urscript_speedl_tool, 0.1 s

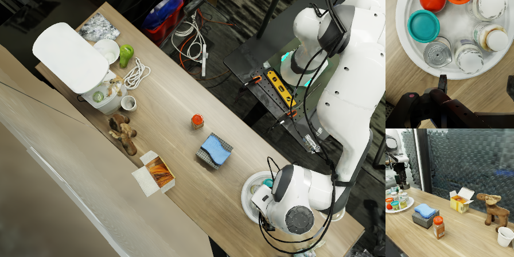R 250 1022 -87, -1 100 1, 0 1 -100, 67. Camera 1165, 0 98 19, 100 0 0

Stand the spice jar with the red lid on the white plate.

speedl(in_tool([-0.048, -0.065, -0.004, -0.02, 0.00, -0.04]), a=5)
rq_move(47)
